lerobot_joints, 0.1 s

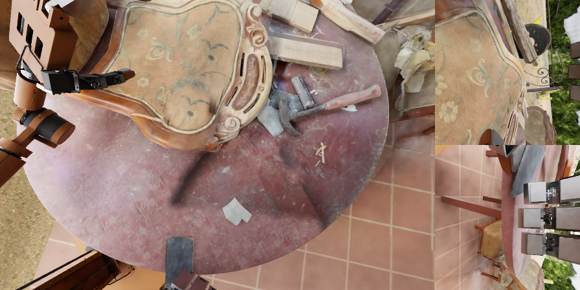R joints 77 -79 -105 -63 -19 -84 9, 240 -109 9, 43 30 -85, -90 18 -40, 29, tips -135 -56 128, -131 -92 124, -104 -116 124, -83 -142 111. L joints -54 -107 -121 114 -157 -63 -27, 402 435 190, 55 4 -83, 53 75 39, 121, tips -132 38 143, -216 178 107, -191 209 105, -161 233 94. Camera 433 63 565, 11 18 -98, 87 -50 1
{"right_j1.pos": 76.7, "right_j2.pos": -79.3, "right_j3.pos": -105.0, "right_j4.pos": -63.3, "right_j5.pos": -19.2, "right_j6.pos": -84.4, "right_j7.pos": 8.7, "right_grip.pos": 25, "right_thumb_x.pos": -134.8, "right_thumb_y.pos": -55.9, "right_thumb_z.pos": 128.1, "right_index_x.pos": -131.2, "right_index_y.pos": -91.8, "right_index_z.pos": 123.9, "right_middle_x.pos": -103.7, "right_middle_y.pos": -115.6, "right_middle_z.pos": 123.7, "right_ring_x.pos": -83.2, "right_ring_y.pos": -141.9, "right_ring_z.pos": 111.2, "left_j1.pos": -54.3, "left_j2.pos": -107.1, "left_j3.pos": -120.6, "left_j4.pos": 113.6, "left_j5.pos": -157.0, "left_j6.pos": -62.8, "left_j7.pos": -27.4, "left_grip.pos": 100, "left_thumb_x.pos": -131.5, "left_thumb_y.pos": 37.7, "left_thumb_z.pos": 143.1, "left_index_x.pos": -216.5, "left_index_y.pos": 178.0, "left_index_z.pos": 106.5, "left_middle_x.pos": -191.1, "left_middle_y.pos": 208.5, "left_middle_z.pos": 105.3, "left_ring_x.pos": -161.2, "left_ring_y.pos": 232.6, "left_ring_z.pos": 93.6}

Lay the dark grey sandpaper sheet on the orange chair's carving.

{"right_j1.pos": 76.7, "right_j2.pos": -79.3, "right_j3.pos": -105.0, "right_j4.pos": -63.3, "right_j5.pos": -19.2, "right_j6.pos": -84.4, "right_j7.pos": 8.7, "right_grip.pos": 24, "right_thumb_x.pos": -134.7, "right_thumb_y.pos": -55.4, "right_thumb_z.pos": 128.6, "right_index_x.pos": -131.2, "right_index_y.pos": -91.8, "right_index_z.pos": 123.9, "right_middle_x.pos": -103.2, "right_middle_y.pos": -115.1, "right_middle_z.pos": 123.6, "right_ring_x.pos": -83.2, "right_ring_y.pos": -141.9, "right_ring_z.pos": 111.2, "left_j1.pos": -54.3, "left_j2.pos": -107.1, "left_j3.pos": -120.6, "left_j4.pos": 113.6, "left_j5.pos": -157.0, "left_j6.pos": -62.8, "left_j7.pos": -27.4, "left_grip.pos": 100, "left_thumb_x.pos": -131.5, "left_thumb_y.pos": 37.5, "left_thumb_z.pos": 143.2, "left_index_x.pos": -215.8, "left_index_y.pos": 177.5, "left_index_z.pos": 107.2, "left_middle_x.pos": -190.7, "left_middle_y.pos": 208.3, "left_middle_z.pos": 105.6, "left_ring_x.pos": -160.4, "left_ring_y.pos": 231.9, "left_ring_z.pos": 94.4}
